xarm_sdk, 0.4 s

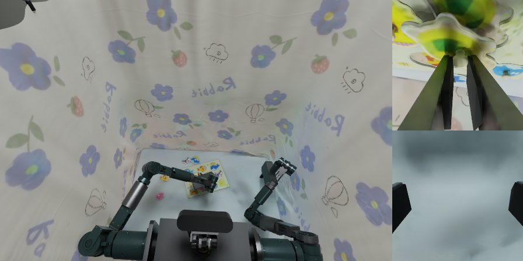R 422 -405 77, -4 5 -100, -100 0 4, 80. L 472 17 46, 63 19 -75, -38 92 -8, 10. Camera -71 21 1251, 62 3 -79, 5 -100 0
right.set_servo_cartesian([422.4, -404.8, 77.0, 177.7, 3.1, -90.0])
right.set_gripper_position(850)
left.set_servo_cartesian([471.9, 17.4, 45.9, -173.7, 40.9, -153.7])
left.set_gripper_position(107)

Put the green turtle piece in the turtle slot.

right.set_servo_cartesian([423.2, -403.7, 78.8, 177.8, 3.1, -90.0])
right.set_gripper_position(849)
left.set_servo_cartesian([466.3, 18.3, 39.9, -173.8, 40.2, -153.7])
left.set_gripper_position(0)
